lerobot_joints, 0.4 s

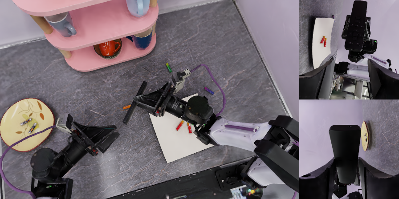R joints 33 100 31 65 -13 89, 327 -4 151, 69 72 -7, -6 -4 -100, 38. L joints -12 73 15 45 45 -87, 250 103 153, 53 -84 -16, 18 -7 98, 59. Camera 155 13 746, 27 -8 -96, -26 -97 1
{"right_j1.pos": 32.7, "right_j2.pos": 100.4, "right_j3.pos": 30.7, "right_j4.pos": 65.0, "right_j5.pos": -12.7, "right_j6.pos": 89.4, "right_grip.pos": 44, "left_j1.pos": -12.4, "left_j2.pos": 72.8, "left_j3.pos": 14.5, "left_j4.pos": 45.5, "left_j5.pos": 44.6, "left_j6.pos": -87.1, "left_grip.pos": 70}

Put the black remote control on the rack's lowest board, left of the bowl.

{"right_j1.pos": 32.6, "right_j2.pos": 99.1, "right_j3.pos": 30.2, "right_j4.pos": 68.4, "right_j5.pos": -13.0, "right_j6.pos": 89.3, "right_grip.pos": 0, "left_j1.pos": -10.3, "left_j2.pos": 83.4, "left_j3.pos": 15.0, "left_j4.pos": 66.5, "left_j5.pos": 51.2, "left_j6.pos": -88.2, "left_grip.pos": 71}
